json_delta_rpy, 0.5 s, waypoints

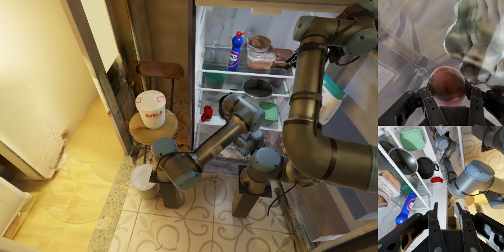R 298 -271 859, 21 47 -86, -95 29 -7, 36. L 408 -373 45, 24 -32 -92, 58 80 -13, 61. Camera -538 38 1384, 64 9 -77, 14 -99 0

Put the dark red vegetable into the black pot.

{"right": {"position": {"x": 0.5, "y": 0.8, "z": -0.9}}, "left": {"position": {"x": -4.8, "y": 34.7, "z": 5.0}, "rotation": {"roll": -0.3, "pitch": 0.3, "yaw": 0.1}, "grip": 0.24}}
